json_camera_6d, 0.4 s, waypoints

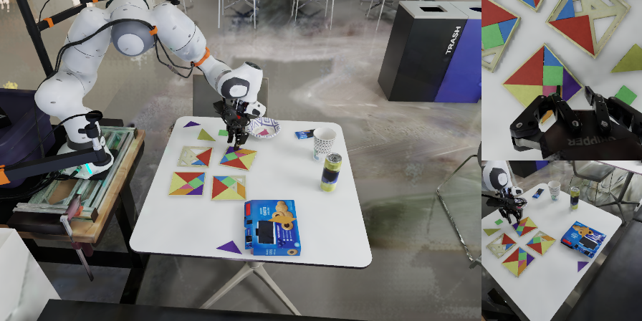R -32 -66 1449, -23 82 53, -48 -57 67, 53. Camera 920, 0 -76 -65
{"arm": {"position": [-0.032, -0.066, 1.449], "rotation": [-0.848, 0.099, -0.520, -0.477, -0.569, 0.670], "gripper": 0.053}}

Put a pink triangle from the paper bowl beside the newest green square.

{"arm": {"position": [0.026, -0.121, 1.460], "rotation": [-0.700, 0.342, -0.627, -0.702, -0.493, 0.515], "gripper": 0.053}}
